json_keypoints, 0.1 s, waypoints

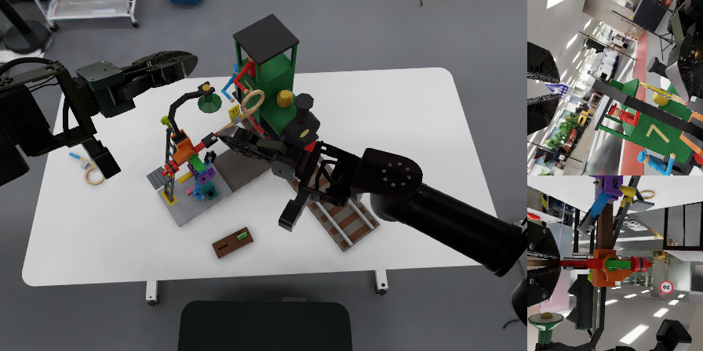R 503 76 253, 40 91 -4, -2 5 100, 7. L 555 117 417, 61 -75 -24, 64 65 -41, 14. Camera 161 -12 856, 39 1 -92, 0 -100 -1
{"right": {"points": [454.6, -33.3, 258.1, 503.4, 75.6, 239.7, 502.9, 77.0, 266.9]}, "left": {"points": [481.3, 206.9, 446.5, 565.7, 127.7, 410.5, 544.1, 105.6, 424.5]}}

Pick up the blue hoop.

{"right": {"points": [455.0, -35.7, 256.8, 504.0, 73.2, 241.4, 503.6, 74.4, 261.4]}, "left": {"points": [481.8, 207.4, 446.3, 566.3, 128.2, 410.2, 544.3, 105.8, 424.4]}}
